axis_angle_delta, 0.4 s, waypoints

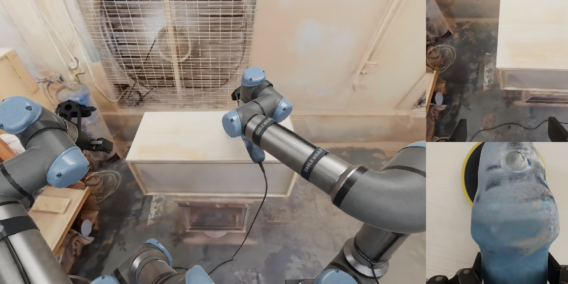R 592 -138 1199, 23 -4 -97, 22 -97 9, 64. L 373 390 1325, 48 1 -88, 0 -100 -1, 87. Camera -118 15 1861, 70 -1 -72, -2 -100 -1

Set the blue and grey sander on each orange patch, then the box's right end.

right position: 5.8 -11.4 -0.4; rotation: 0.27 -0.96 -0.02 3.6; gripper: 2.3
